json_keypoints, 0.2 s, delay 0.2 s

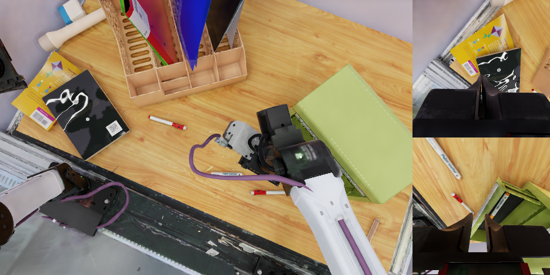R 250 -129 103, 5 12 -99, 99 -11 4, 27. L 191 494 152, 29 30 -91, 71 -70 0, 0. Camera 155 1 749, 15 6 -99, 40 -92 0
{"right": {"points": [244.2, -143.9, 222.1, 227.2, -126.7, 102.3, 273.7, -131.8, 104.1]}, "left": {"points": [155.6, 457.5, 261.0, 198.0, 487.0, 152.2, 183.7, 501.0, 152.2]}}

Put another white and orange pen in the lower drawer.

{"right": {"points": [212.4, -96.2, 217.1, 177.4, -67.7, 102.7, 229.6, -56.2, 102.1]}, "left": {"points": [155.7, 457.6, 261.1, 198.1, 487.1, 152.3, 183.9, 501.2, 152.4]}}
